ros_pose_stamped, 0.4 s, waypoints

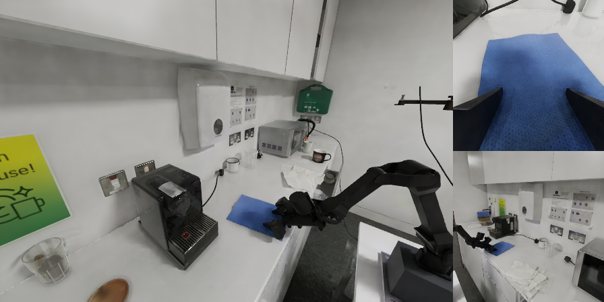R 501 162 19, 85 -1 -53, 1 -100 2, 86. Camera 306 702 546, 59 -72 -36, -77 -63 0
pose: {position: {x: 0.5005, y: 0.1617, z: 0.0190}, orientation: {x: 0.875, y: 0.007, z: 0.484, w: 0.007}}
gripper: {position: 0.0860}

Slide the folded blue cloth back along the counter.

pose: {position: {x: 0.5012, y: 0.1618, z: 0.0167}, orientation: {x: 0.876, y: 0.008, z: 0.483, w: 0.008}}
